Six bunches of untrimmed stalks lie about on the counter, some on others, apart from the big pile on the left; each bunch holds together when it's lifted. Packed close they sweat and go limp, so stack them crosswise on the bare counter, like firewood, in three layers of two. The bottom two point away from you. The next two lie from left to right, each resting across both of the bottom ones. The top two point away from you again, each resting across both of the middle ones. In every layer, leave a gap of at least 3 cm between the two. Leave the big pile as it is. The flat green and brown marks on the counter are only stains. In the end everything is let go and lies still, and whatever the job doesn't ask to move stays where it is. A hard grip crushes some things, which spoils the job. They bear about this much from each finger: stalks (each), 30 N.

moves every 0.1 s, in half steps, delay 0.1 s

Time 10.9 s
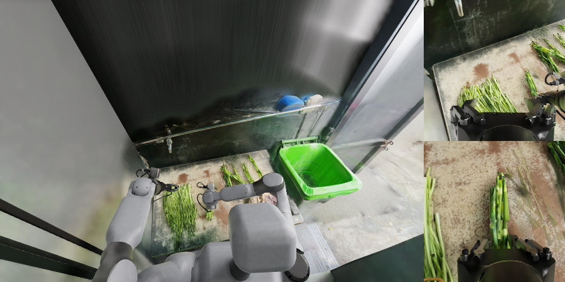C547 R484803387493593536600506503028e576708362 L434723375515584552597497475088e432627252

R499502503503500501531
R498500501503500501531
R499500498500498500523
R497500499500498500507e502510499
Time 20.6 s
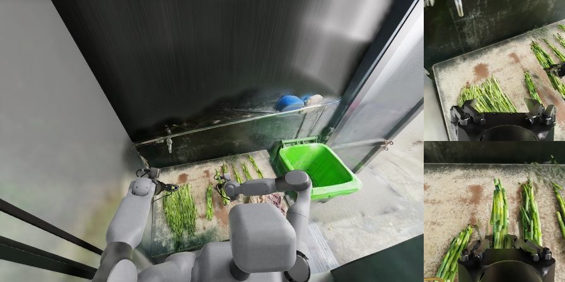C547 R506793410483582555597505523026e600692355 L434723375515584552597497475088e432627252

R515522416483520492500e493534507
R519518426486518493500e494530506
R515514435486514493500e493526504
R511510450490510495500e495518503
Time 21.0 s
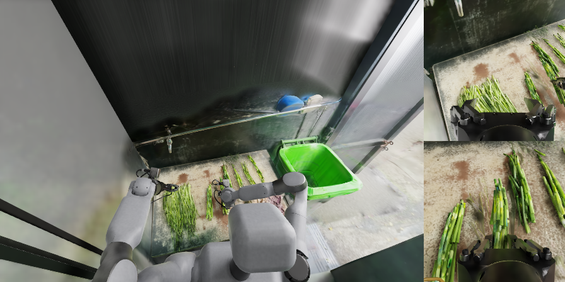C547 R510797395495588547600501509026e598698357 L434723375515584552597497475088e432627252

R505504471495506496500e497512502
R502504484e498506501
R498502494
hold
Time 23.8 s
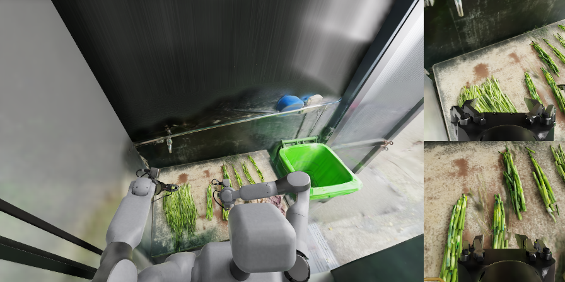C547 R511786388497589545600500507058e600694355 L434723375515584552597497475088e432627252

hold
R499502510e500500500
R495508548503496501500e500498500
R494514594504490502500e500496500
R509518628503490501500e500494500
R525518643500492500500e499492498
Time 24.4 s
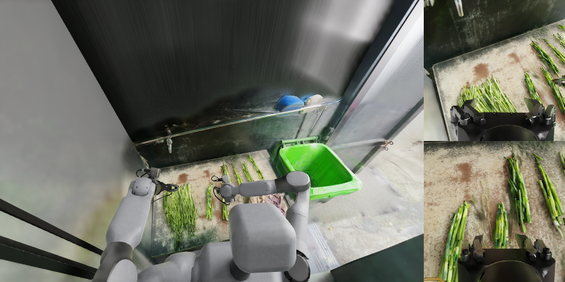C547 R510789403493589544599501514058e600693355 L434723375515584552597497475088e432627252

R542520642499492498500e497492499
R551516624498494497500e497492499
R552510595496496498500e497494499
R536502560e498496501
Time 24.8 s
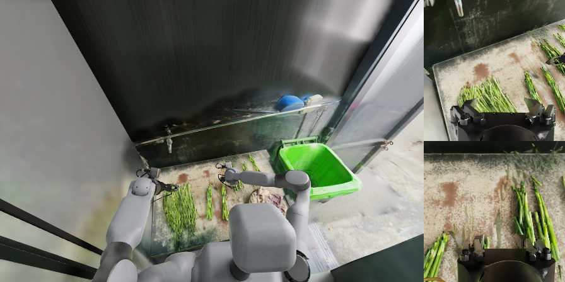C547 R518793426491591541598500521058e600692355 L434723375515584552597497475088e432627252

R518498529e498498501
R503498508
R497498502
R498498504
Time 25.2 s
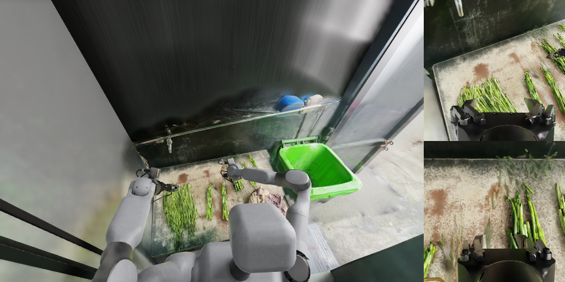C547 R521793429491591541598500520058e600692355 L434723375515584552597497475088e432627252

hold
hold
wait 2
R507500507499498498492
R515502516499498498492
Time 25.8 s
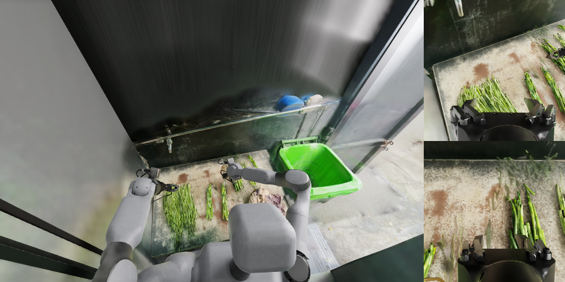C547 R521793430491591541598500521057e600692355 L434723375515584552597497475088e432627252

R522500524500502500487
R524502523500502500491
R524504523500500500494
R524504523
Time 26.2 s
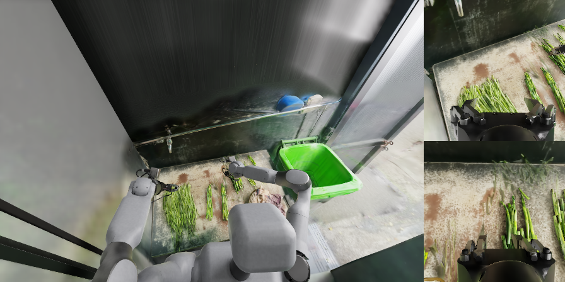C547 R524793434491591541598500521044e600692355 L434723375515584552597497475088e432627252

R524506523e496488500
R524508523e491486501
R521504522
R512512518
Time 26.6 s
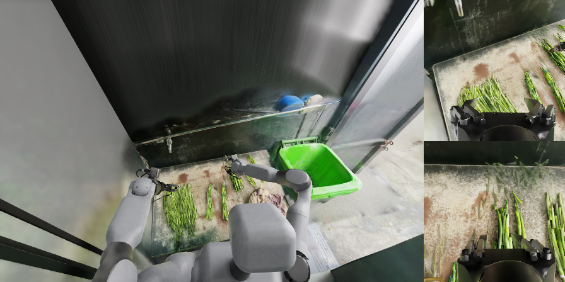C547 R529794438491591541598500521043e600691355 L434723375515584552597497475088e432627252

R503522515
R500524507
R500524507e478496507
R499526513e475494509
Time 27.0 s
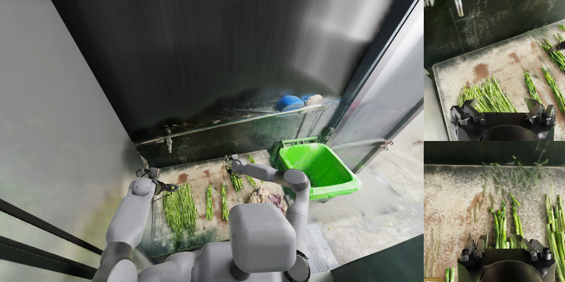C547 R529798441491591541598500521043e598692356 L434723375515584552597497475088e432627252

R499520510
R502520511
R499526510
R499524510
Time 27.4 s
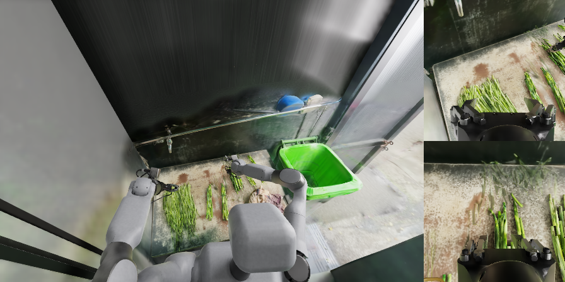C547 R528802443491591541598500522043e595692357 L434723375515584552597497475088e432627252

R502512506500502500492e488498503
R501502502500500500492e491492501
R500498500500500500484
R500500500500500500484
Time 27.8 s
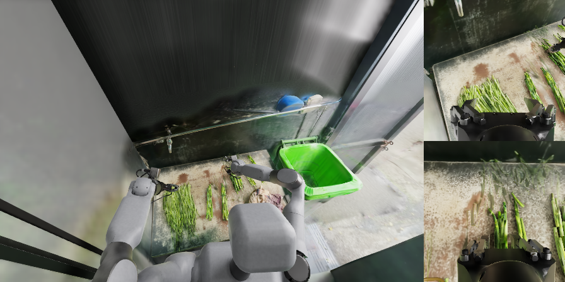C547 R528804444491591541598500521033e593692358 L434723375515584552597497475088e432627252

R500502500500500500484
R502502499500500500484
R502500499500500500485
R502500499500500500492
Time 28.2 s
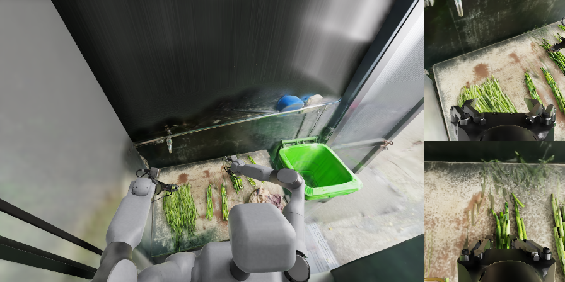C547 R528804444491591541598500522024e593692358 L434723375515584552597497475088e432627252

R502502499500500500492
R500480500499500498492
R500458500
R496430500
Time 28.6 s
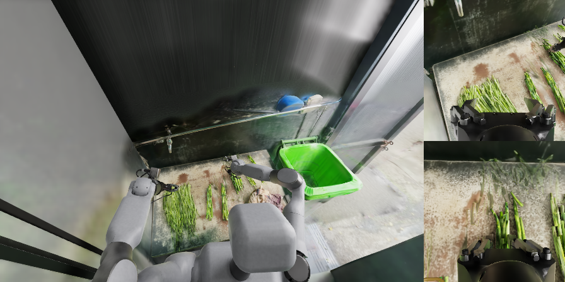C547 R529801443492591540598499521024e594690357 L434723375515584552597497475088e432627252

R492418495
R491412489
R487412484
R491448489
